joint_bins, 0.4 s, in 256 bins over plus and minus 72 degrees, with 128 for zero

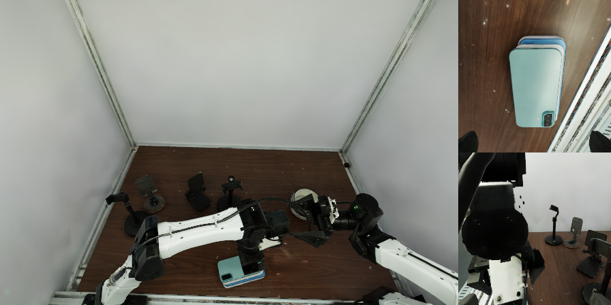R joints 23 64 28 35 -68 0, 193 -147 268, -2 100 -1, 100 2 -2, 89. L joints -73 128 125 -86 -1 1, 134 -14 141, 1 -1 -100, -96 -28 -1, 88. Camera -124 49 876, 69 0 -72, 3 -100 2

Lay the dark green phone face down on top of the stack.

done
